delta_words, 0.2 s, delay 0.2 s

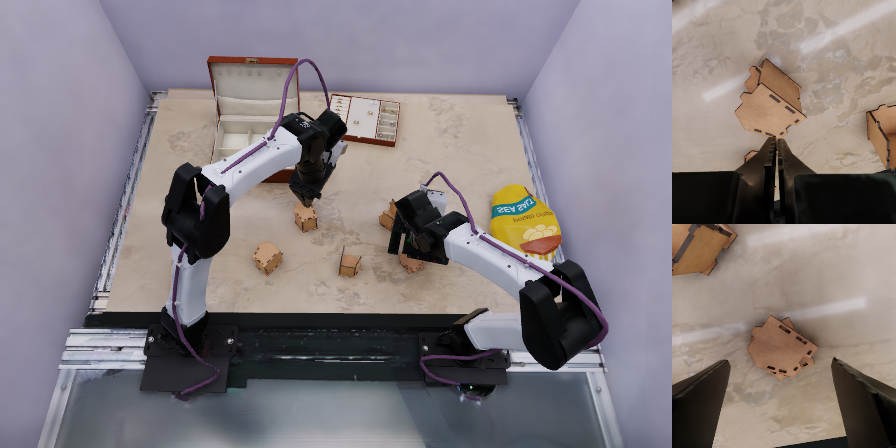R 206 912 409, 10 89 45, 98 0 -21, 82. L -49 855 513, 7 98 17, 88 1 -48, 2. Camera 960, 2 88 47, 100 -2 0

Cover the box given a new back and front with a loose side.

R left 2 down 17 away 1 tipaway 1 tipleft 1 open 1 L tipaway 0 close 1
